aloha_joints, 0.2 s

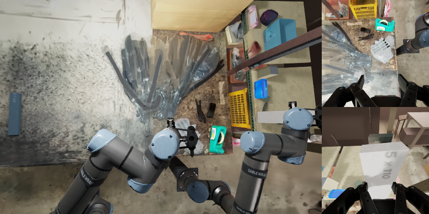R joints -97 -88 -79 -95 46 78, 452 -724 501, 2 -70 -71, -100 -2 -1, 59. L joints -124 -100 -63 -98 77 54, 379 -140 456, 0 -28 -96, -100 0 0, 87. Camera 450 22 1197, 7 -15 -99, -1 -99 15
[-2.165, -1.737, -1.105, -1.705, 1.345, 0.950, 0.99, -1.689, -1.537, -1.372, -1.660, 0.810, 1.366, 0.67]

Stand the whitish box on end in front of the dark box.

[-2.165, -1.737, -1.105, -1.705, 1.345, 0.950, 1.00, -1.692, -1.535, -1.406, -1.622, 0.757, 1.361, 0.21]
